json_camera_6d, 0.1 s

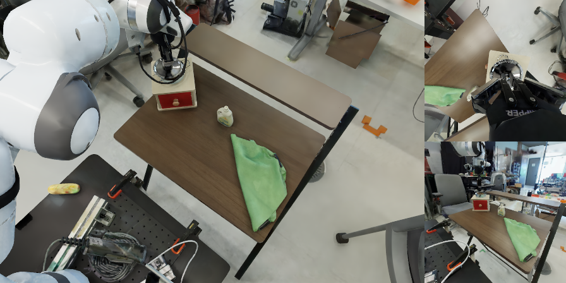R -150 -256 959, -4 47 88, -28 -85 44, 17. Camera 915, 0 -46 -89
{"arm": {"position": [-0.150, -0.256, 0.959], "rotation": [-0.960, 0.228, -0.160, -0.276, -0.853, 0.444], "gripper": 0.017}}

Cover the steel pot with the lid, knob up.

{"arm": {"position": [-0.143, -0.261, 0.976], "rotation": [-0.968, 0.224, -0.115, -0.251, -0.859, 0.446], "gripper": 0.000}}
